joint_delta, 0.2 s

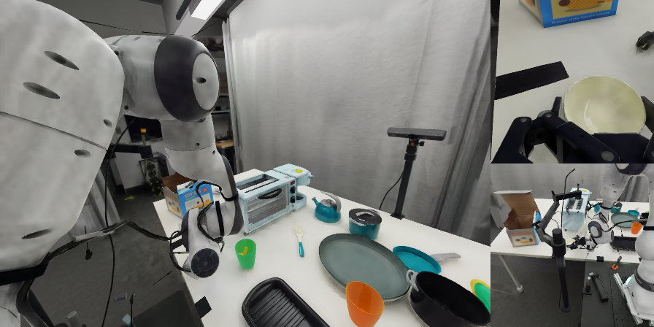R joints 24 34 16 -138 145 132 -3, 437 -331 26, 84 -24 -49, -28 -96 -1, 86. Camera -188 -173 538, 80 -52 -29, -57 -82 -9

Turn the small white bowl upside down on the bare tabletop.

R500500500500500500500459
